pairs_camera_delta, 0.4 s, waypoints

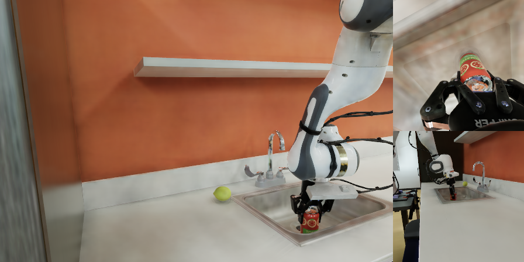R 390 308 834, 3 95 30, -100 4 -3, 58. Camera 497, -4 -99 -13

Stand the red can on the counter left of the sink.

position x=-6 y=-60 z=-11 rotation rx=+0.0 ry=-0.2 rz=+0.0 grip=-40
